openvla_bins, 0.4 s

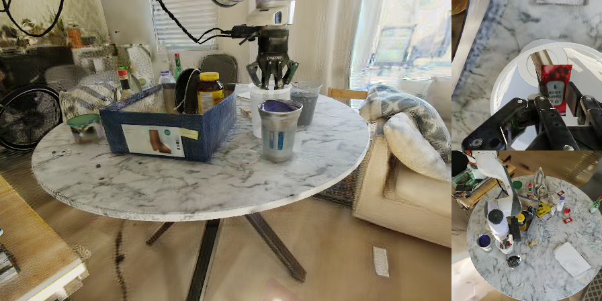R 122 -145 651, 4 89 45, 98 -13 17, 27. Camera 280, -5 -89 -46

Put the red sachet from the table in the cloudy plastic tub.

128 128 128 128 128 128 0
